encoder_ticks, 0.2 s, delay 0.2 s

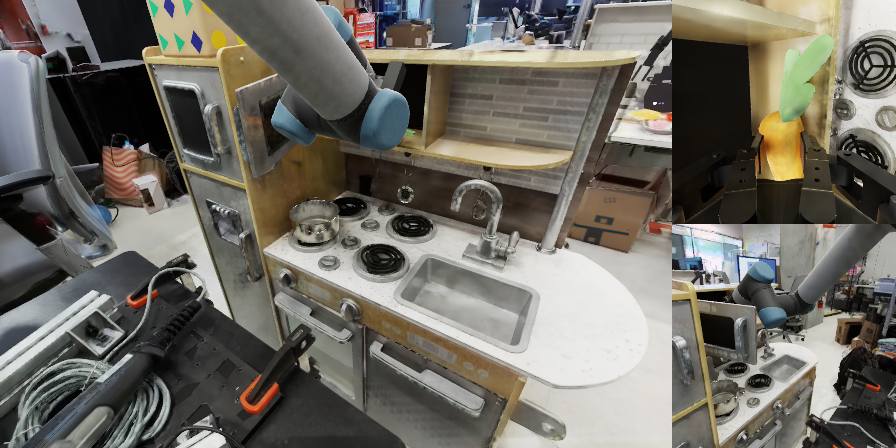R joints -188 -46 92 -182 -80 81, 831 63 352, 73 7 -68, -67 -6 -74, 29. Camera 195 -331 571, 63 55 -54, 63 -78 -5
-89,1521,3091,-23,1133,2971,29

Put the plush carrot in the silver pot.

-94,1488,3124,-26,1136,2968,0
